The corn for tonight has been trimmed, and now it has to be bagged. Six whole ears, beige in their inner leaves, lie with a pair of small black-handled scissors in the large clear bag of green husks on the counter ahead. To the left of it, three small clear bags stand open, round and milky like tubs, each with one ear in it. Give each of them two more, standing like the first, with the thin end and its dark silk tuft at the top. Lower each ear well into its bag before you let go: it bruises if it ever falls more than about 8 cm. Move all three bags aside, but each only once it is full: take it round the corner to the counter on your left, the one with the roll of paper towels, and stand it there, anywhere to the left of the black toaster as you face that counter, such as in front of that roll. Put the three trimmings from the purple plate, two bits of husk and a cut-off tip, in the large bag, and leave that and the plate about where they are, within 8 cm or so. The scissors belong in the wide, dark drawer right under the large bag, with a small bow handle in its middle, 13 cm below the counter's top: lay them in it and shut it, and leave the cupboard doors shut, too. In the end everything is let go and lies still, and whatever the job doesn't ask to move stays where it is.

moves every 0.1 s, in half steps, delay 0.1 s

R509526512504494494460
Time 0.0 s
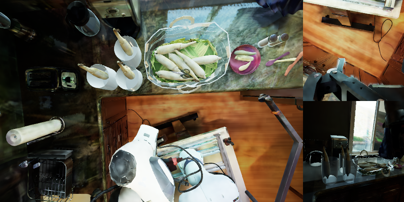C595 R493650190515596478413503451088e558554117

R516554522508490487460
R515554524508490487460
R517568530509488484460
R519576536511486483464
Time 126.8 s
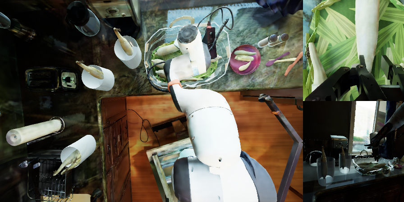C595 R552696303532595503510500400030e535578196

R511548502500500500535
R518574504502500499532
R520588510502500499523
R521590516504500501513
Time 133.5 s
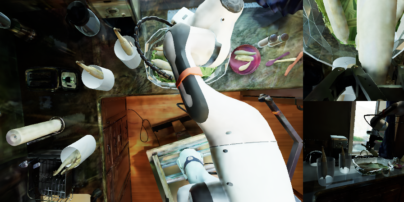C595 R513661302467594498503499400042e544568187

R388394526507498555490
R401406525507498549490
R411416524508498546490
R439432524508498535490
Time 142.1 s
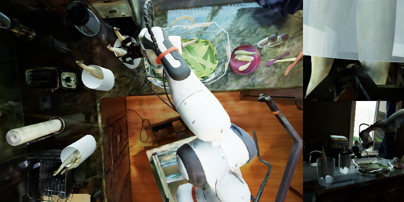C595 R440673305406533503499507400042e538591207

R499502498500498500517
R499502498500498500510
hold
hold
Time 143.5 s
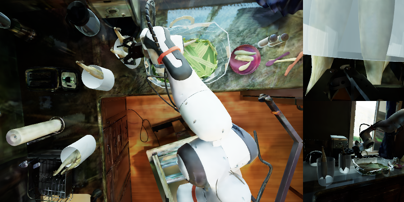C595 R443672305406533502501508400058e540590207

R586462492
R593460488497502499500
R574466486
R576476481495504491500
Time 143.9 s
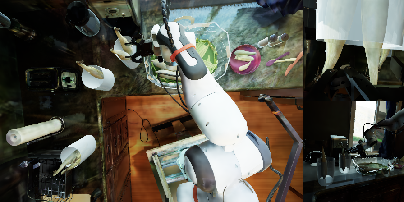C595 R455668306405532503500508400058e544587205

R578486476490506484500
R588490472486508478500
R572488476487506481500
R576490475486508479500
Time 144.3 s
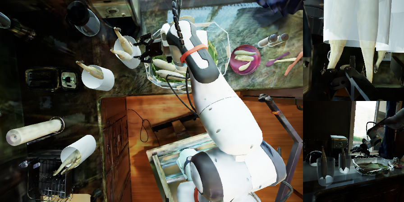C595 R465668305408538503499505400058e547582202

R580494473485510476500
R590500472483512472500
R568498477486510479500
R571502479487512477500
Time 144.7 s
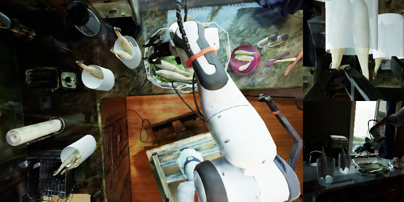C595 R479668303414550503496499400058e549577197

R575510479485512476500
R586518479483514470500
R589526483484516468500
R588530483484516468500
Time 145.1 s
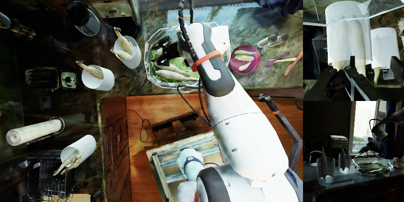C595 R489670300419559502493493400058e549573194

R584534485486518467500
R578542487486518467500
R574550488488518466500
R571554489488516466500
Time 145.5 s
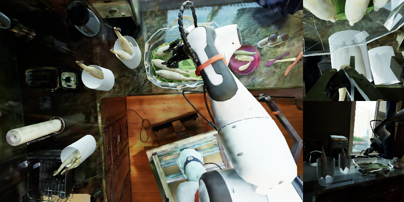C595 R504676298430571500486486402058e550572192

R549538495490514474500
R547540496490514474500
R552544498492514473500
R559552500492514471500
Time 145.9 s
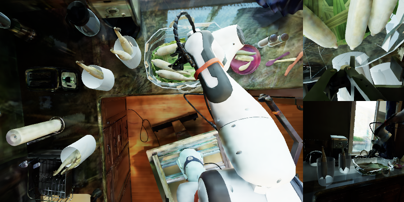C595 R515683295442581497479481404058e550572192

R546546503494512477500
R540544505494512479500
R533540509495512481500
R529538511496512482500
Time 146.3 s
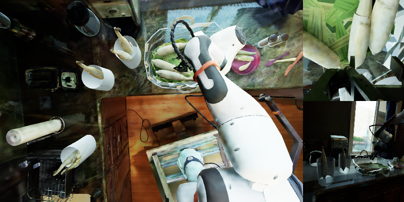C595 R523689293450586495474479406058e549572193

R524534513496510484500
R519530512499508485500
R514526516500508487500
R511522517500508489500
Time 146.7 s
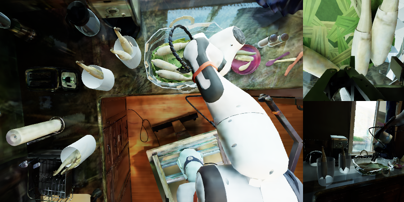C595 R528693291457590492470477407058e549573194

R511520517500508489500
R511520517501508491500
R509520520503508490500
R505518519504506492500
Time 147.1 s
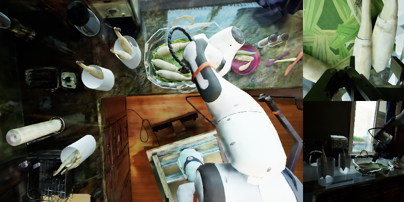C595 R531695291460591491468477408058e549573194

R499514522504506492500
R497512520504504494500
R495510521505504496500
R495508521505504496500
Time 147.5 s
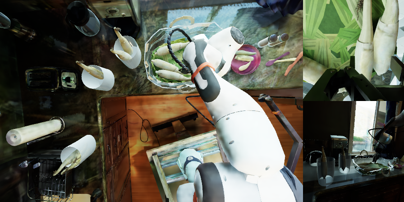C595 R532696291461592491467477409058e548574194

R495508521503506497500
R493508517
R494506513
R497504510
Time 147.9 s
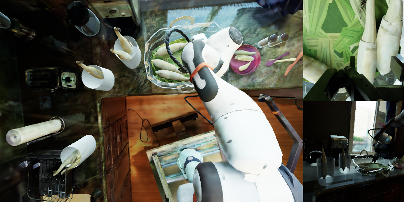C595 R531697292462592493465478409058e548574195

R500500506
hold
hold
hold
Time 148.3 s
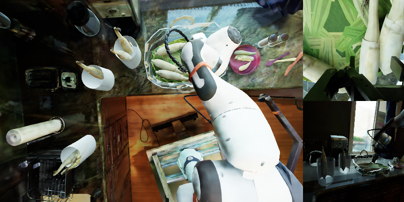C595 R531697293463593493464479409058e548575196

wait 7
R499500496
R497500497
R497500497
R497500497
hold
hold
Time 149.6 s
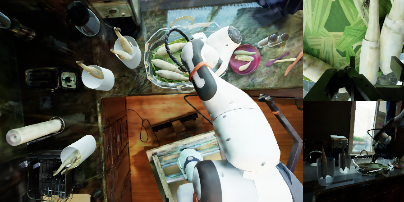C595 R531697294463593493464479409058e548575196

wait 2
R496522499500498500508
R492544501501498502508
R486566503501498502505
R483580511
R483574517507498502500
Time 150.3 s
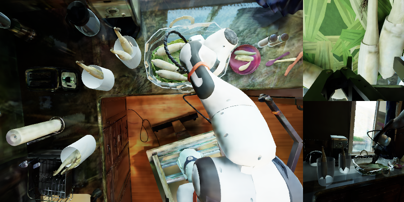C595 R530702292463592491465477409066e548577197

R482562519507498502500
R486544526508498504500
R490530531510496503500
R497518537510490505500
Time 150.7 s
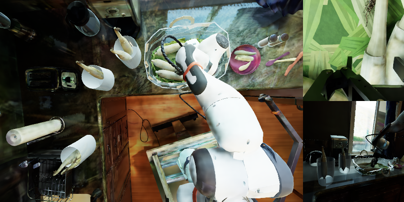C595 R528711291463592490466476409066e547581201

R503514544510486505500
R504510541508484505500
R504508535506482506500
R497514522504484505500
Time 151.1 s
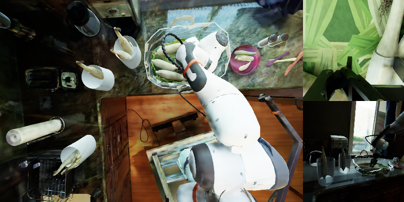C595 R528713295462592490471479407066e547584203

R492518513504488505500
R491522510505492502500
R489528510504494501500
R488534509504494501500
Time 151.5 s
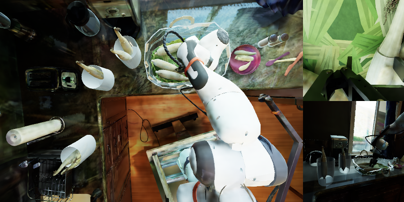C595 R528713296461591489476478405066e548585204

R486538509
R484544508
R484546508
R484546508
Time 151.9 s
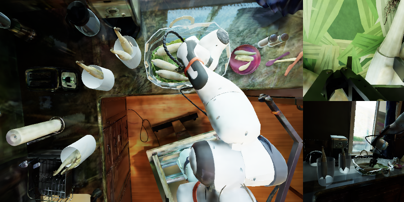C595 R528713296461591489477479405066e548585204

R484546508
R484546508
R484546508
R484546508
R484546508
R484546508
R484546508
R492520507502498499481
R501496508502498499481
R516468498499500498484
R529444487499502496495
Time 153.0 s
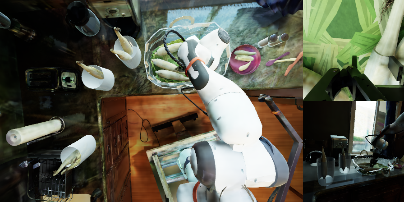C595 R528712295461591488477478405050e548585204

R537442457494502494500
R541442436490502491500
R536450423490502491500
R524466436493502492500
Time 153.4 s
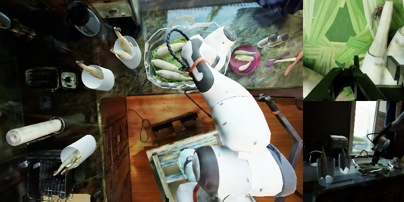C595 R533706292463592486477476406047e549581201

R517472441494502494500
R514478446494500494500
R513480448494500494500
R513480455495502493500
